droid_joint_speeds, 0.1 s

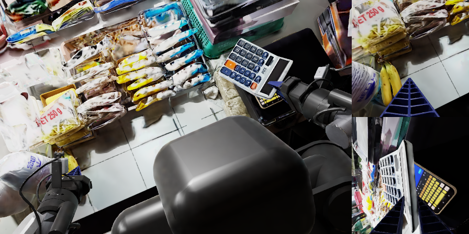R joints 54 -54 -19 -137 -60 26 -19, 240 -354 245, 69 12 -71, -64 -35 -68, 24. L joints 27 81 -20 -135 9 30 38, 253 290 180, 56 -23 -79, -37 -93 0, 0. Camera 110 23 1158, 17 -7 -98, -40 -92 0

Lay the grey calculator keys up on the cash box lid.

[-0.03, 0.82, -0.29, -0.03, 0.56, 0.47, 0.66, 1.00, 0.00, 0.00, 0.00, 0.00, 0.00, 0.00, 0.00, 1.00]
